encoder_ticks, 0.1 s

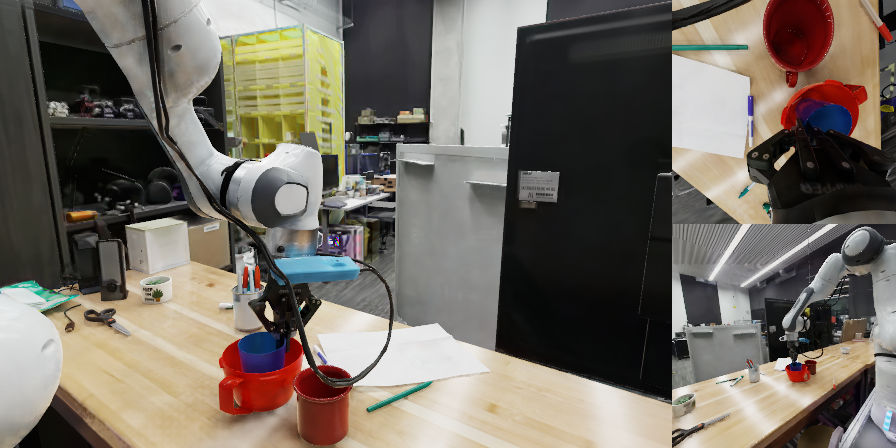R joints 18 4 -13 -137 7 136 -62, 469 52 86, -10 5 -99, -87 47 11, 4. Camera -38 -386 442, 82 53 -21, 54 -84 -1
2257,2089,1896,490,2122,3593,1339,4

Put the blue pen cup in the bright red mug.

2254,2085,1897,488,2124,3594,1337,0
